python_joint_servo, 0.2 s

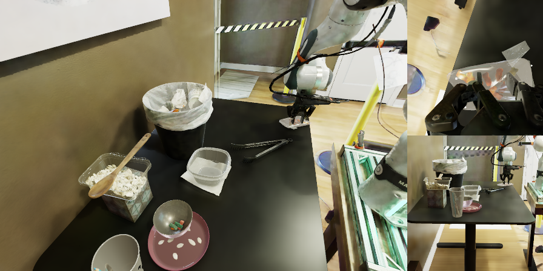R joints -47 37 -12 -123 22 158 -12, 259 -477 25, 0 2 -100, 91 41 1, 45. Camera 345 556 642, 33 -73 -60, -92 -38 -4
arm.servo_j([-0.826, 0.653, -0.212, -2.151, 0.377, 2.752, -0.211])
arm.gripper.move(0.045)

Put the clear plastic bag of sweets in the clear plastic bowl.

arm.servo_j([-0.798, 0.640, -0.242, -2.224, 0.452, 2.810, -0.061])
